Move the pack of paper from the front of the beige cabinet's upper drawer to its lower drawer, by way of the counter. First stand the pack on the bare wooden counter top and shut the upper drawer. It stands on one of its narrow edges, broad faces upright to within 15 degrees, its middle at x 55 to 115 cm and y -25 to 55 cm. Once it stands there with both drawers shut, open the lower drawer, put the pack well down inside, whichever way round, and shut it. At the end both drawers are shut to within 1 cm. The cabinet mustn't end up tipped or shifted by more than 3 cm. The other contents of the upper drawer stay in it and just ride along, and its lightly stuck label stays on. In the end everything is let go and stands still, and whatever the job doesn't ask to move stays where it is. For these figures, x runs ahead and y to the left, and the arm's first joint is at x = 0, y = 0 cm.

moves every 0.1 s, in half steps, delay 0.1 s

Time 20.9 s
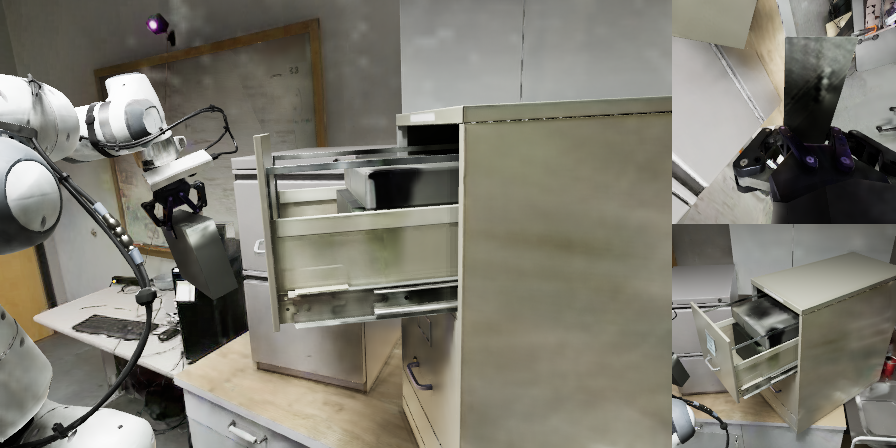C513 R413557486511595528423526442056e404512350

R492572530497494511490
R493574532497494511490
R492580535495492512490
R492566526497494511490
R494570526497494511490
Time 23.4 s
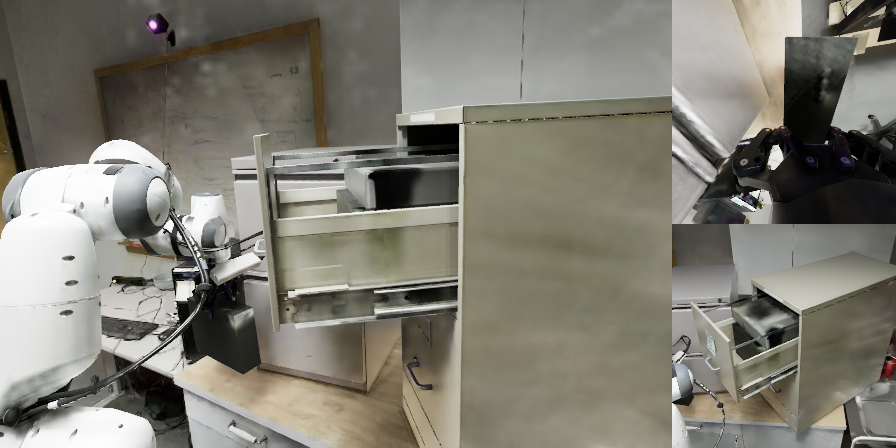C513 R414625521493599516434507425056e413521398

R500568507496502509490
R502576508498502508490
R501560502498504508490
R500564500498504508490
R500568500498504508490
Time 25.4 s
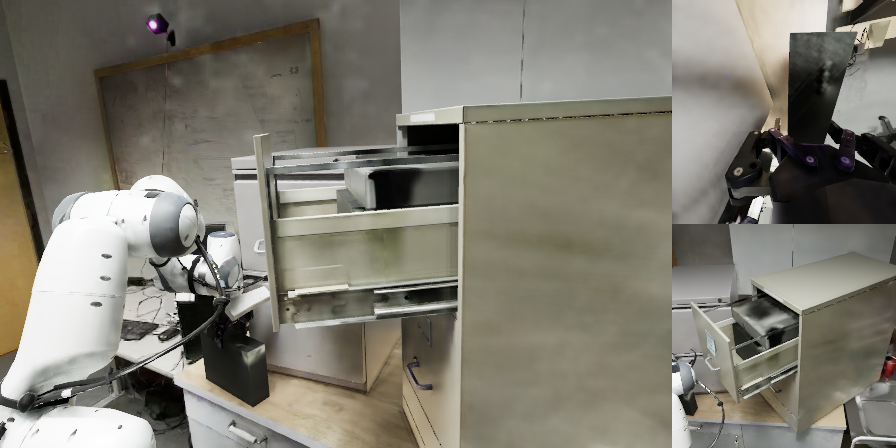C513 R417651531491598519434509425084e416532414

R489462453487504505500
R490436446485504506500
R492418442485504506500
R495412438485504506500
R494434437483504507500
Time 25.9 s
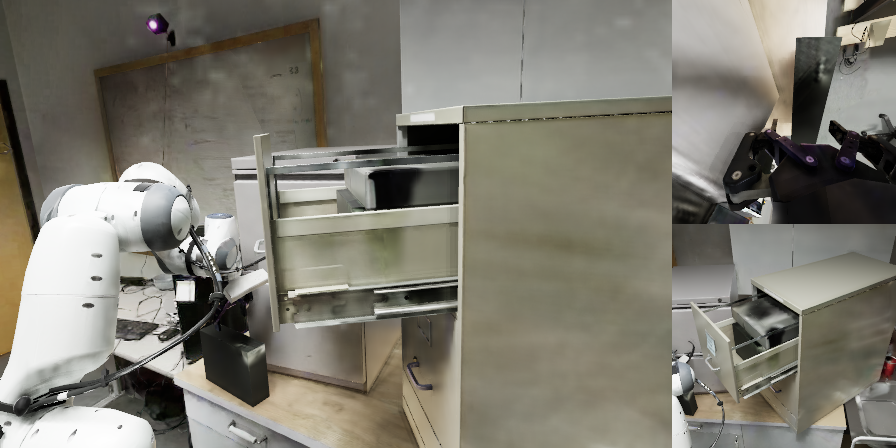C513 R417636532492597521435511425088e415528409

R495458438483504507500
R492496442483504507500
R491522448482504506500
R489540449482504506500
R490544450482504506500
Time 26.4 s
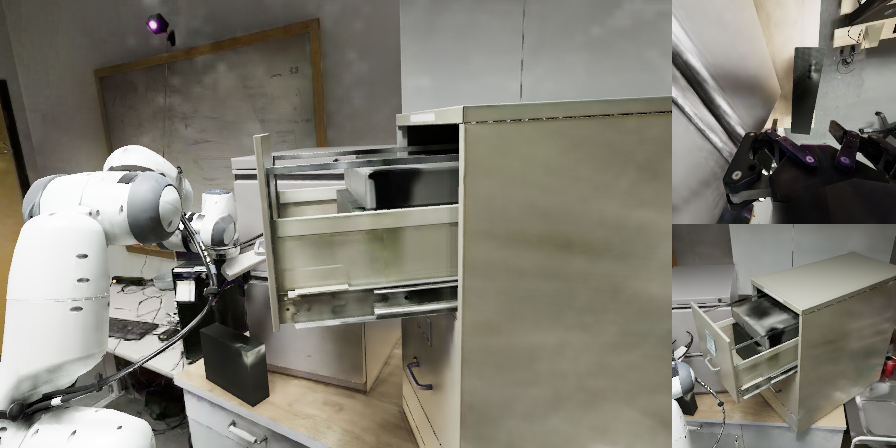C513 R418622530492597521434511425088e415524403

R491544452483504507500
R491544452485504506500
R491540461487504505500
R495530471490504503500
R495516484
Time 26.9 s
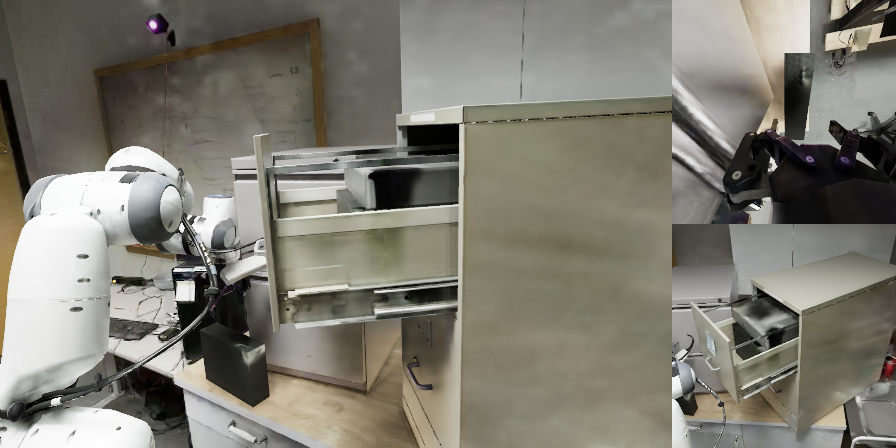C513 R417627525490598515433504425088e415524403

R497504495
hold
R501496502
R501496502
R501496502
R501496502
R501496502
R501496502
R501496502
R501496502
R501496502
hold
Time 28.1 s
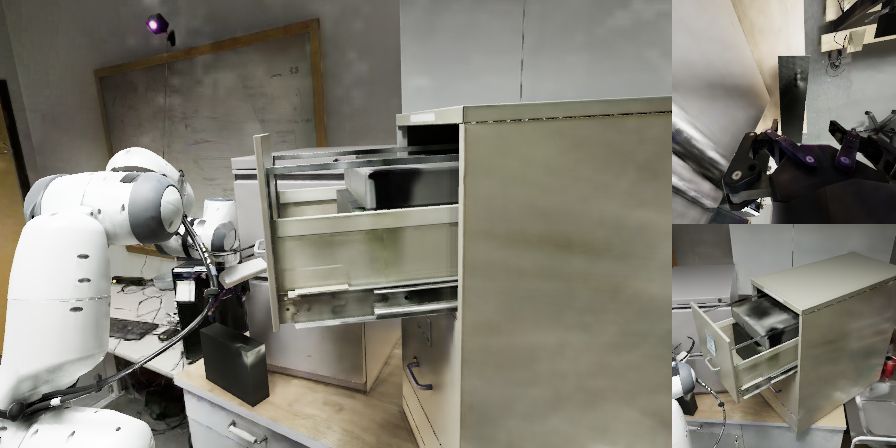C513 R417628524489598514433503426088e415524403

hold
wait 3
R501490490503504494494
R503478482506508487494
R508458461512516477484
R509442444515522466489
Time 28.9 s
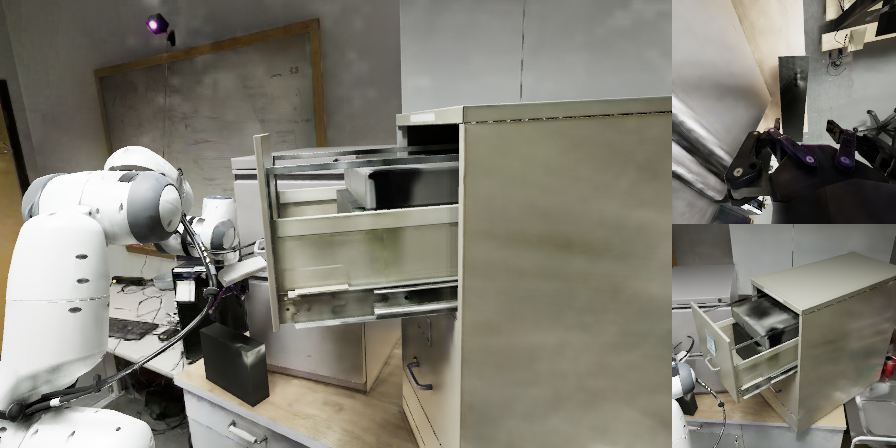C513 R417626524491598515431505428080e414523401

R509430428518526460479
R509424419521528456488
R513422414522530455478
R516422412523530457487
R523424411521530456479
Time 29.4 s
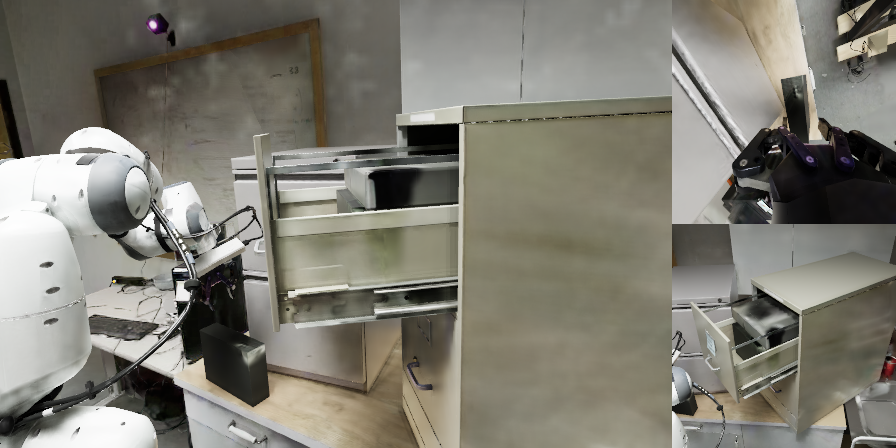C513 R419612514519596523424529442054e410516386

R528426408519530457487
R534424407516532456482
R537424407514532455488
R542424409512532456484
R546424411511532455490
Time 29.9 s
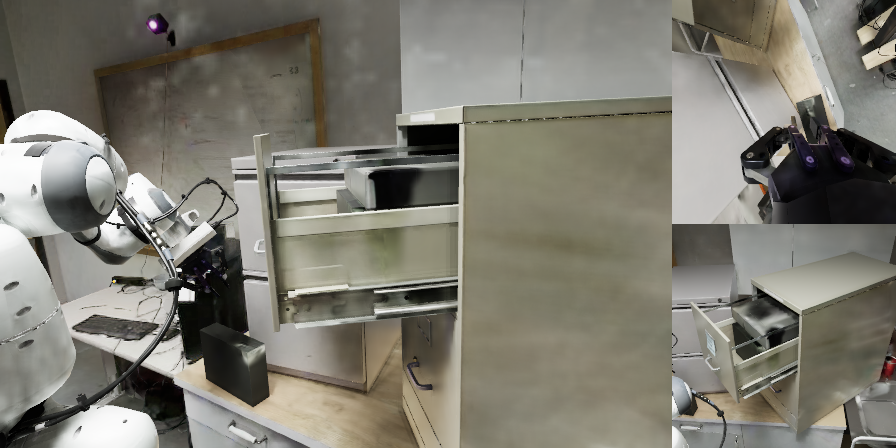C513 R425597499548584524425554462029e407512369

R551424413509532456487
R557424414506532455494
R562424416506532455490
R566424418506532455495
R567426420506532455490
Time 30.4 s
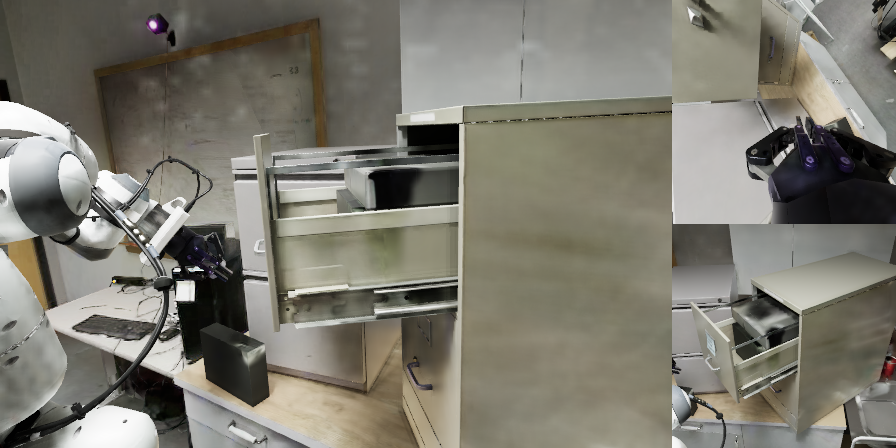C513 R435582483573567511435574480012e404512360

R567426420505532456494
R569434432505528460492
R573442442504524463500
R562458460502516471500
R567476480502508480500
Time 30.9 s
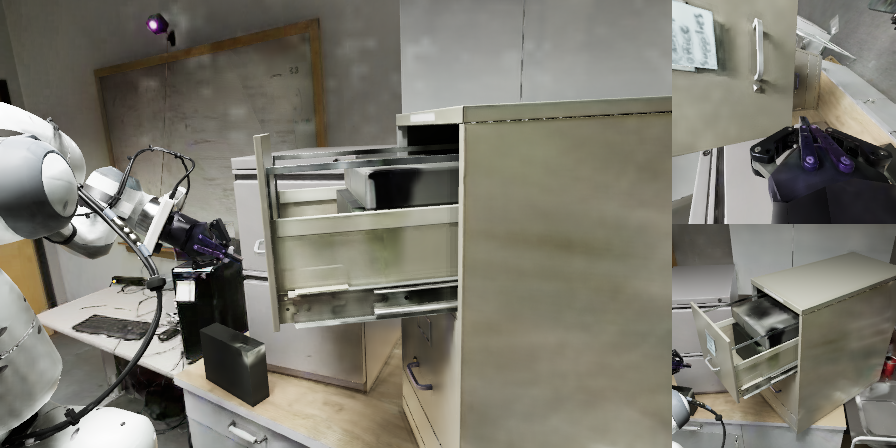C513 R449567468588547494453588494000e403512357

R573490495501502486500
R573496502501500490500
R568502509500496493500
R557506515501492497500
R548508519501490497500
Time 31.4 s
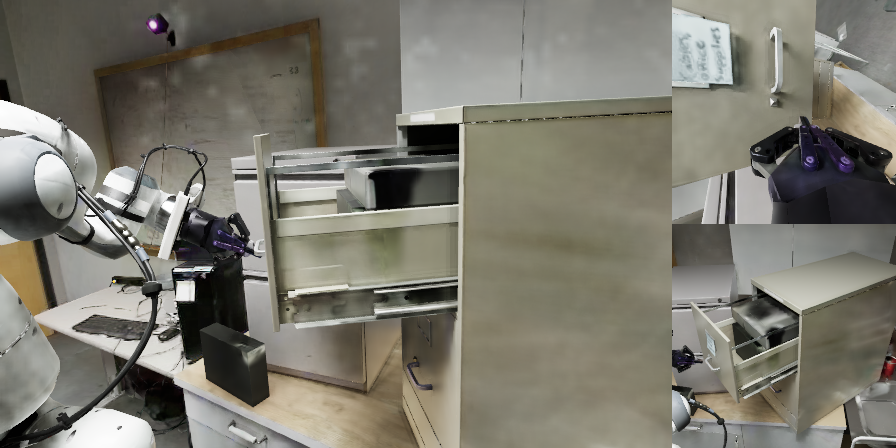C513 R461565466590543489457590498000e403512357

R543508519499490498500
R543508519498490497500
R546508520496490498500
R556508521496490498500
R586508525496490498500
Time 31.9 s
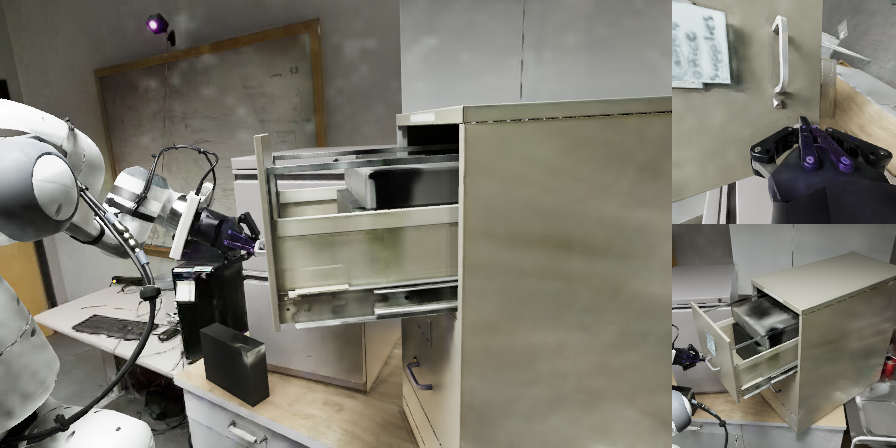C513 R465565466590543490457590499000e404512357

R613508527496490498500
R610508527496490498500
R623508529495490496500
R627508528495490496500
R624508528495492496500
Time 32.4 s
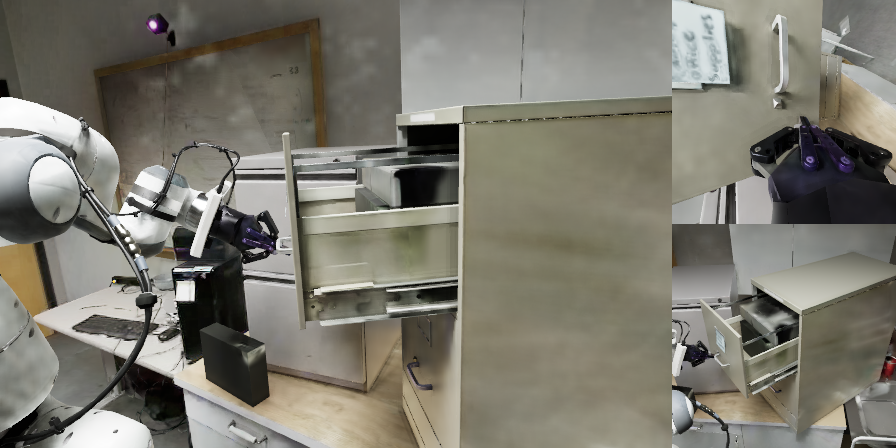C513 R476565467590544491456590499000e405512357

R627508528495492496500
R633508530495494496500
R627508528494494497500
R633508530494494497500
R637508530494494497500
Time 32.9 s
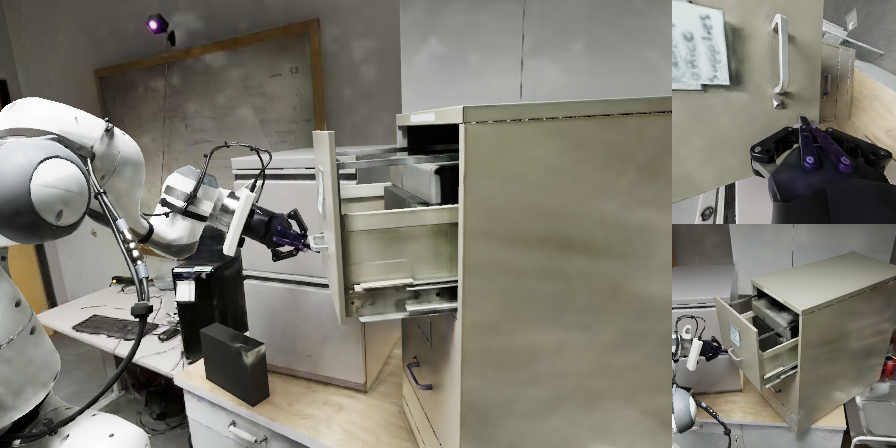C513 R492565469590543492457590499000e408512360

R632508528494494497500
R634508529494496497500
R637508530494496497500
R632508528494496497500
R634508529494494497500
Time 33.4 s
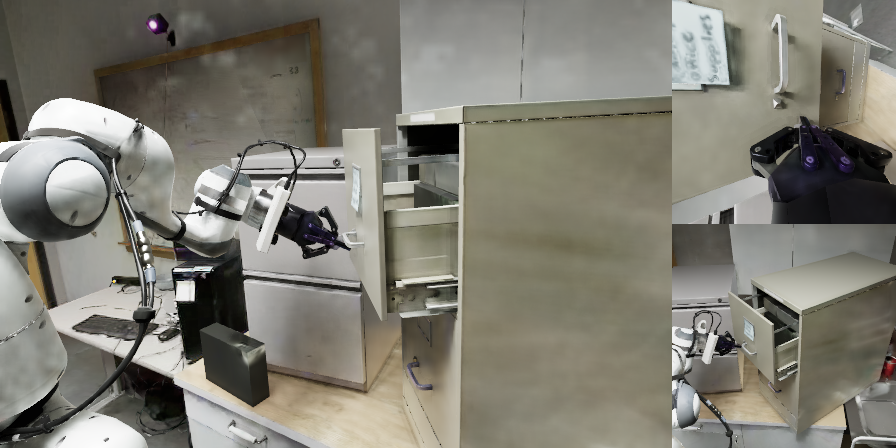C513 R509565471590543492456590499000e412512366

R637508530494494497500
R632508528494494497500
R630508529493494495500
R629508527493494495500
R614508526493494495500
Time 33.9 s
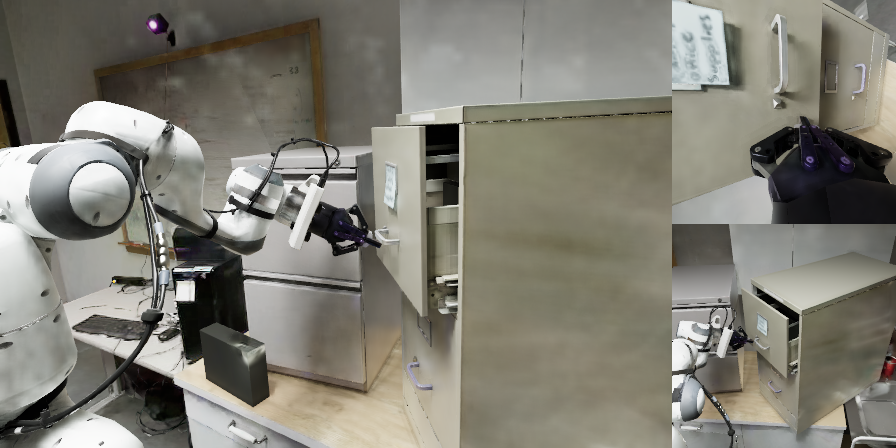C513 R525565473590544492456590499000e416513373

R603508526493494495500
R590508524493492495500
R582508522494492497500
R577508522494492497500
R576508523494492497500
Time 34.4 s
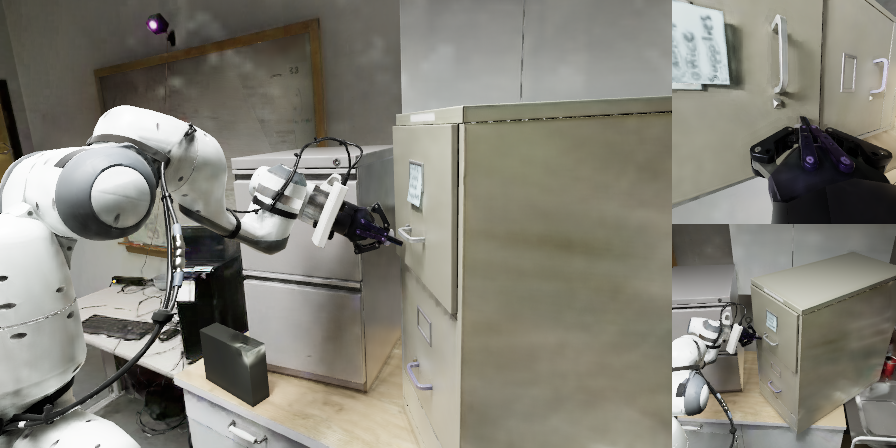C513 R537565474590543491456590499000e421515378

R576508523494492497500
R576508523494492497500
R566508522495492496500
R565508520495492496500
R541512516495492496500
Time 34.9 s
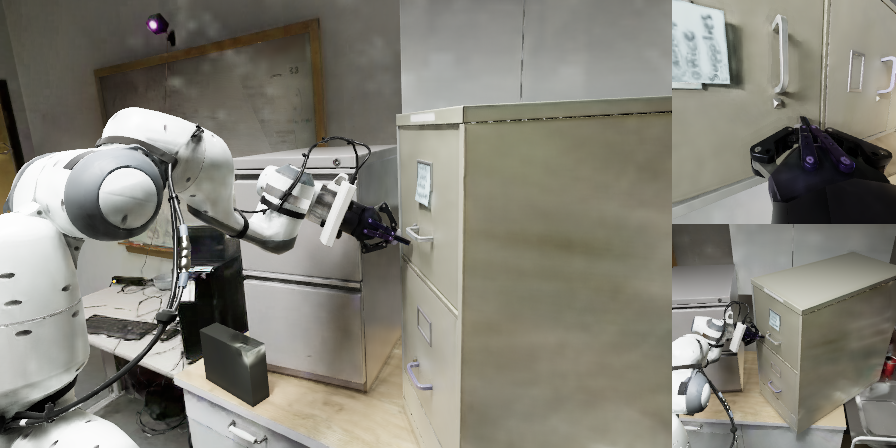C513 R540565474590543491456590499000e422515379

R518514511495492496500
R490518503495492496500
R461522497495492496500
R434524490495494496500
R409530483498494497500
R395532475498494497500
R392538470498494497500
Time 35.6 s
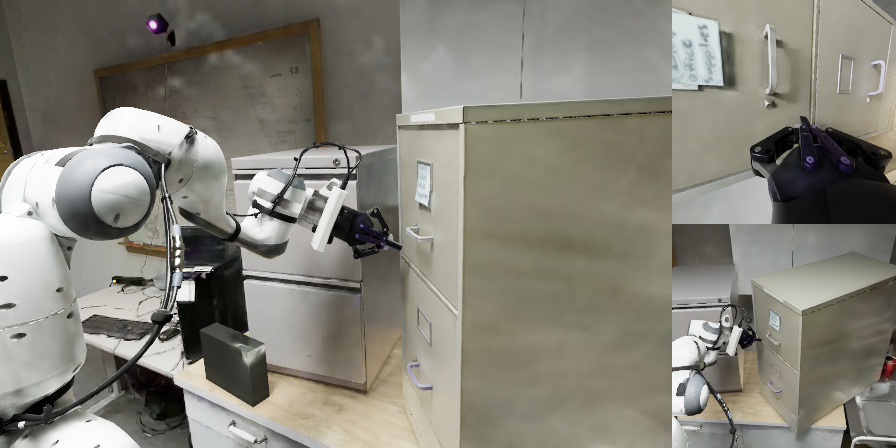C513 R534568473590543491457590498000e420514377

R420530472497494495500
R440548468499494494514
R457566465498494492507
R461586460498494492500
R468570472499494494500
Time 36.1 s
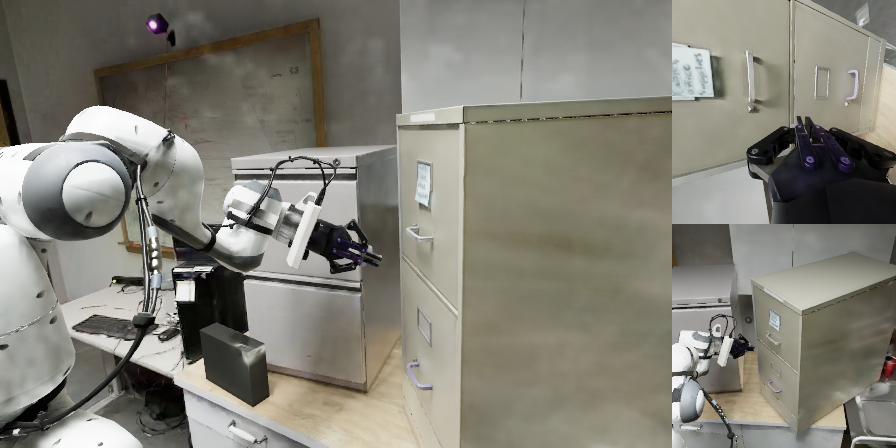C513 R522575468590542491458591497010e415513371

R477572476499494494507
R487574477500492493507
R495586475500492493505
R498574480500492496500
R502582483500492496506
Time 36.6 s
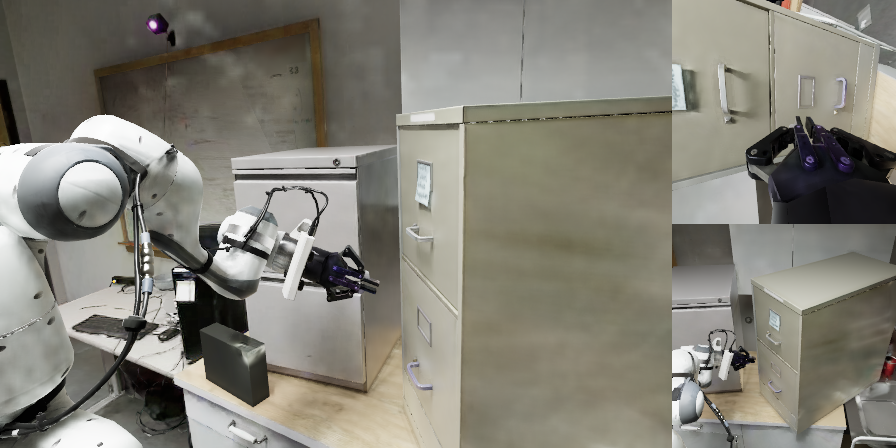C513 R520587461592538490462592497015e415513370

R504588484501492497506
R506602483501490497500
R505588488501490497500
R505592488501490497506
R505594488501490497506
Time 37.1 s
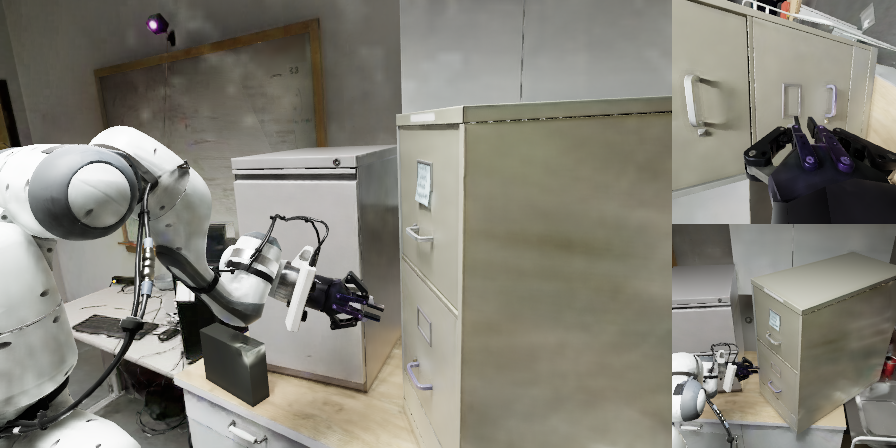C513 R522600456593534490465594497022e417513373

R506606483501492497505
R503588489500492500500
R503588489500492500506
R504580491500492500506
R503578489500492500505
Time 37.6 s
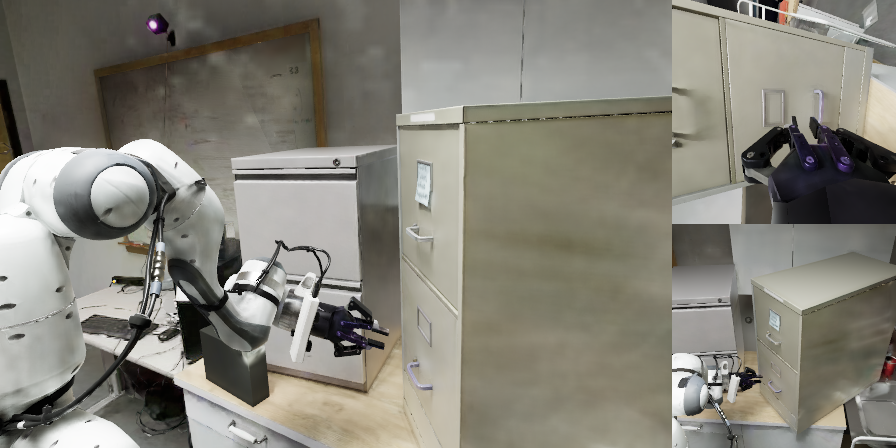C513 R524614452594532490468595498033e421515378

R502574487500492500500
R499566491498492501500
R498550497498492501500
R496542498498492501500
R496538498498492501500
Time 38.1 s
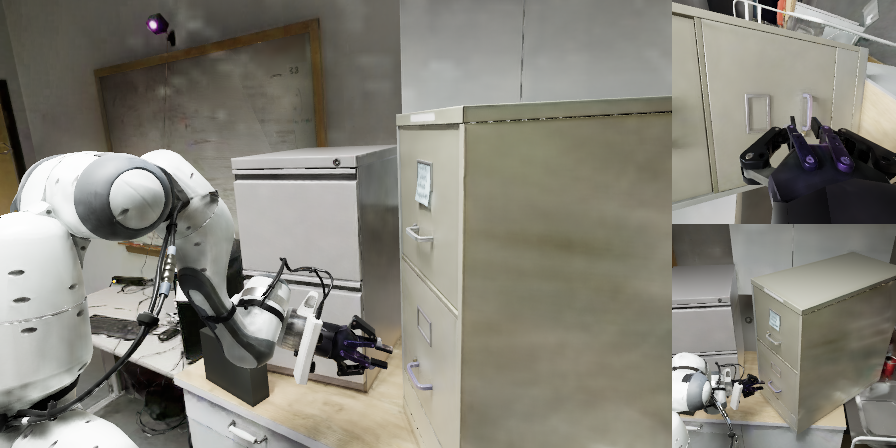C513 R525621449595531491469595498034e423516382

R498538497500494500500
R497540495498494501500
R497540495498494501500
R497540495497494499500
R496534498497494499500
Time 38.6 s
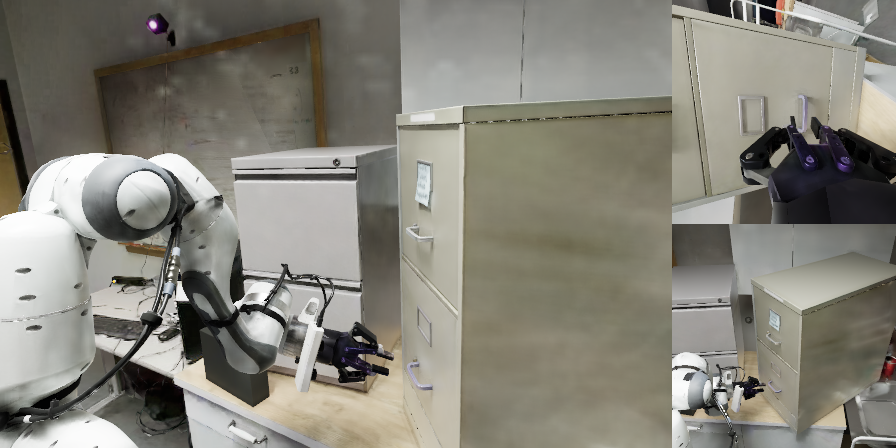C513 R525625448595531491469595498034e424517384

R495530499497494499500
R496524500498494501500
R494520501498492501500
R494518501498492501500
R494518501498492501500
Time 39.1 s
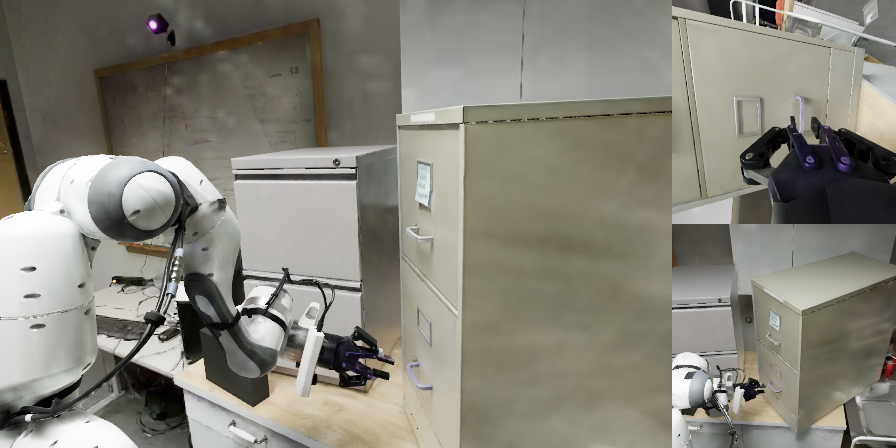C513 R525626448595530492470595498034e425517385

R496518500
R496514500
R497510502
R498504504
R499502503
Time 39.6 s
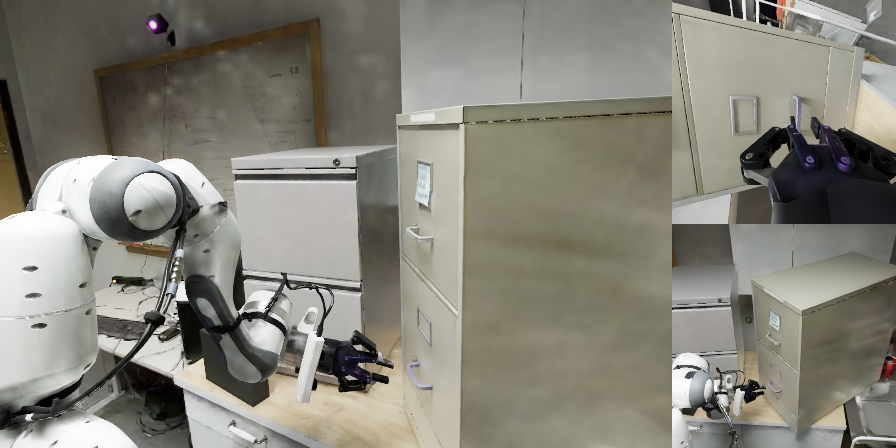C513 R525629448595530493470595496034e425518386

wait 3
R499496503
R499496503
R499496503
R499496503
R499496503
R499496503
R518502503
R535508505
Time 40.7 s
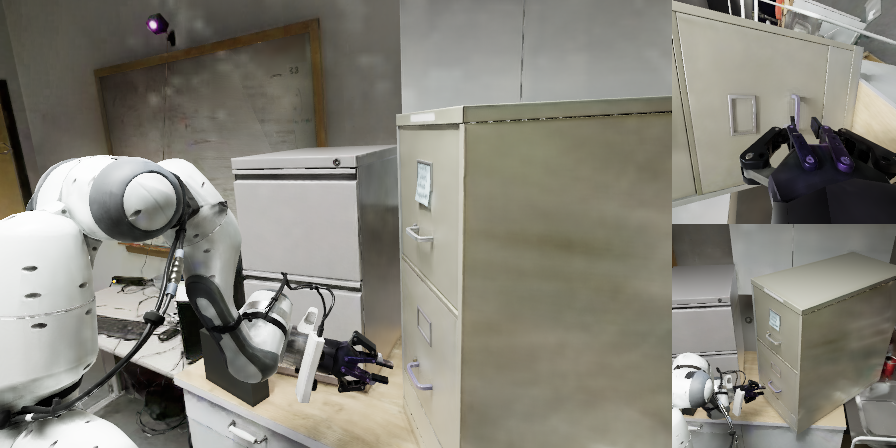C513 R525629448595531494469595496034e426518386

R557516507
R572526509
R571532507
R566534506
R553532504
